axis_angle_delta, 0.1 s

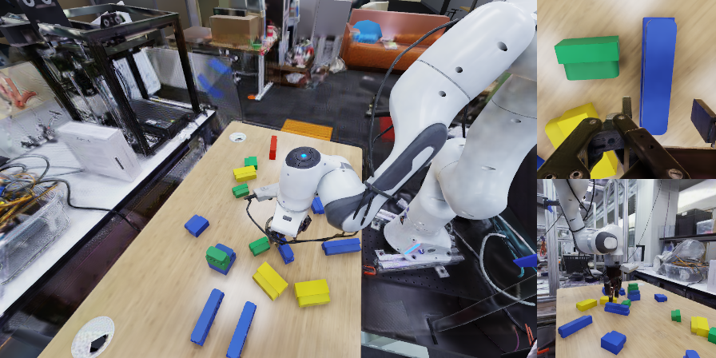R 434 144 73, 1 0 -100, -83 -56 0, 58. Camera 452 489 696, 10 -69 -72, -98 -18 4

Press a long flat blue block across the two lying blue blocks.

position: 0.2 0.1 -0.1; rotation: 0.17 0.63 0.76 0.2; gripper: 5.7
